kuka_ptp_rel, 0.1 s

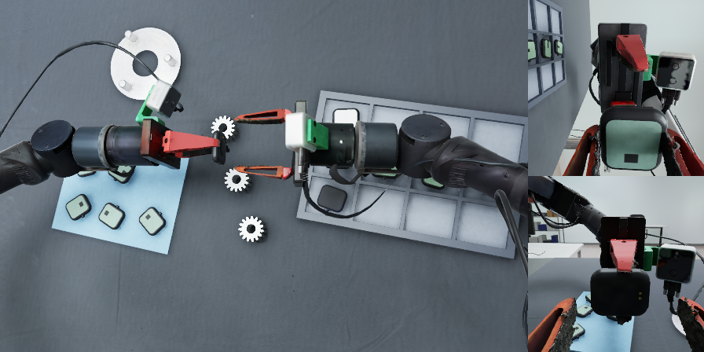R joints 10 143 -94 101 -44 -131, 446 -50 187, 3 99 14, 100 -3 1, 59. L joints -13 149 -94 -89 37 28, 444 -3 187, -3 -100 0, 0 0 100, 37. Camera 298 -215 852, 15 21 -97, 0 -98 -21

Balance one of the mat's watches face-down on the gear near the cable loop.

R: PTP_REL {A1 -0.04, A2 0.95, A3 0.05, A4 0.14, A5 0.95, A6 -0.13}
R: GRIP(58.8)
L: GRIP(24.3)
